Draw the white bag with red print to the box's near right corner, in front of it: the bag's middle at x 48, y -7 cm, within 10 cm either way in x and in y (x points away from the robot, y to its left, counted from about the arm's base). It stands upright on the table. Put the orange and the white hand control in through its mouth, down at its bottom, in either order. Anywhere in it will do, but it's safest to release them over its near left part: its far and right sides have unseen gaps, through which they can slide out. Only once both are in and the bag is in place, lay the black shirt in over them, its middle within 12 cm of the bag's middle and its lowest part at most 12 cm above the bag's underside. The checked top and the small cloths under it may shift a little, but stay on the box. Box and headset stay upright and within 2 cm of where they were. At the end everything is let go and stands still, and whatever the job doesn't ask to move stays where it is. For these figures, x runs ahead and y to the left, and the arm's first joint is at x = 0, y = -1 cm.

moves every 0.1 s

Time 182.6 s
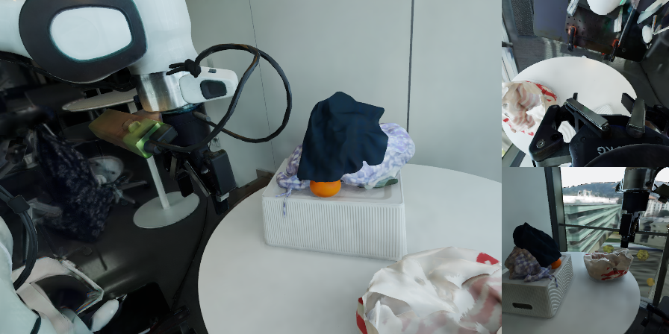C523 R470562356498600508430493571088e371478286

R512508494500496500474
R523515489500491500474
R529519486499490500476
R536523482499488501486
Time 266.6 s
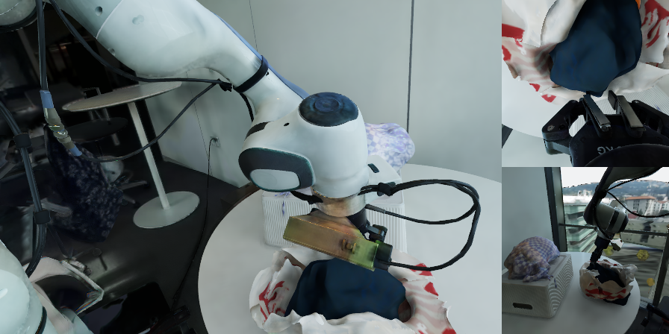C523 R531606370513594532419492558046e434472332

R494433489502501501540
R488417489504500501537
R482411487506500502528
R479411486506500502520
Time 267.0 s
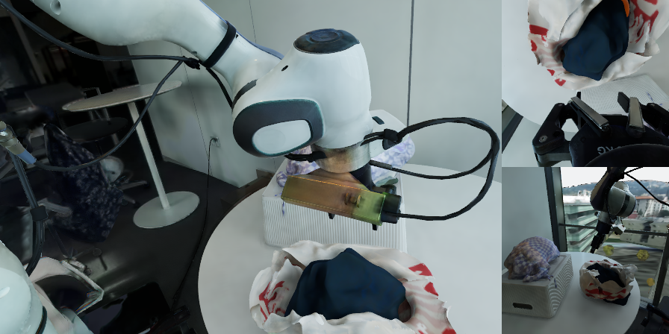C523 R533585367515594530419494558081e425467319

R480437488505500503511
R482463491504500503500
R485486494503500503500
R489498496501500503500
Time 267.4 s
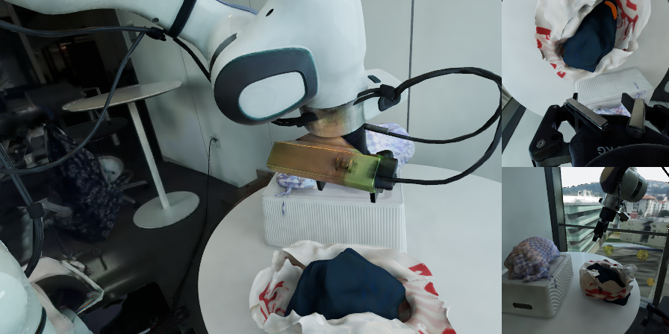C523 R530572365515593534419492558088e417465308

R492501497
R494500497
R495498498
R497497498
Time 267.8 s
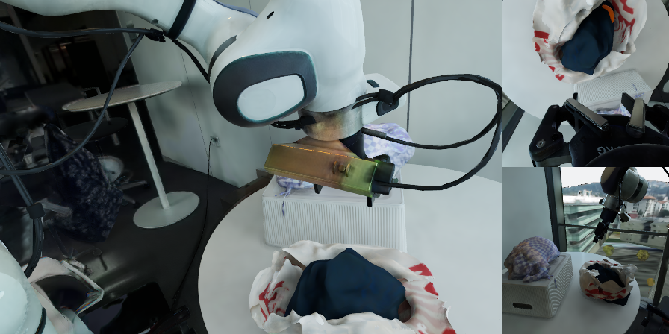C523 R528573365513593534419490558088e417465308

R498497499
R499497500
R500498500
R500499501
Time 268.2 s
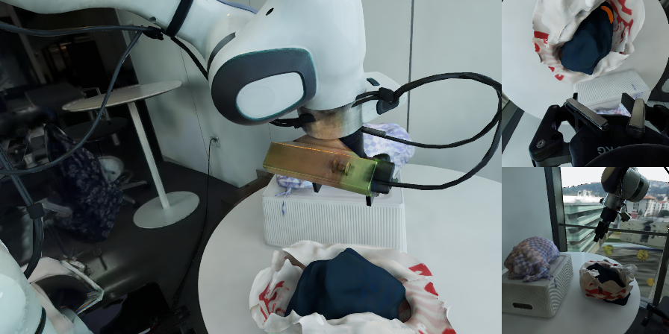C523 R528572364513593534419490558088e416465307

hold
hold
hold
hold
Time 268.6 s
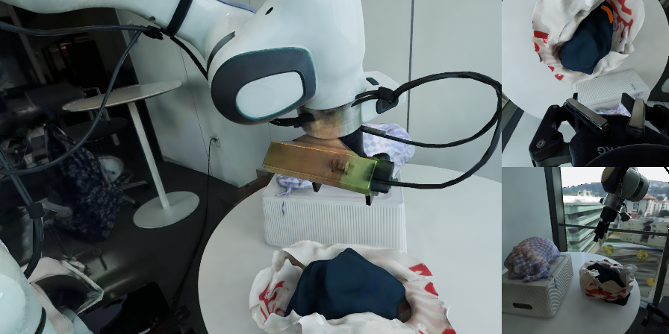C523 R528572365513593535419490558088e416465307

hold
hold
hold
hold
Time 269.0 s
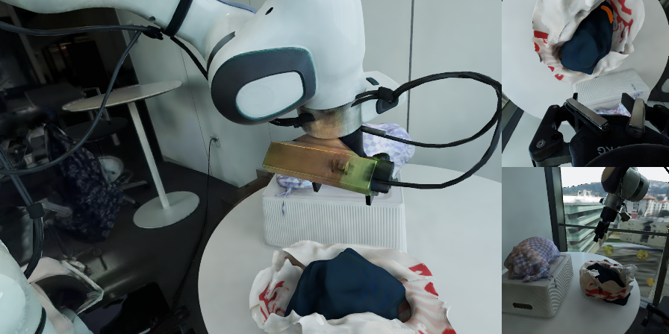C523 R528572365513593535419490558088e416465307

hold
hold
hold
hold
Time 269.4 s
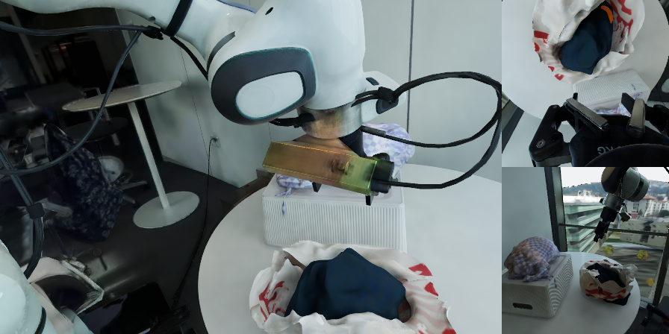C523 R528572365513593535419490558088e416465307

done
